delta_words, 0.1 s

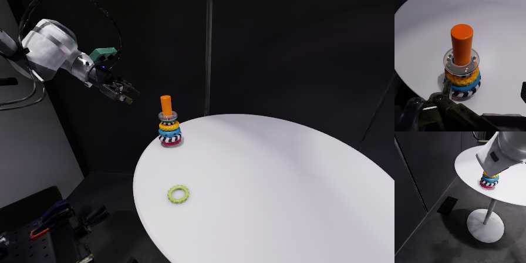R -243 205 650, 81 58 0, 0 0 -100, 88. Camera 428, -1 48 88, 100 2 0

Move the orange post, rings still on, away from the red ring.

R up 8 ccw 3 tipright 1
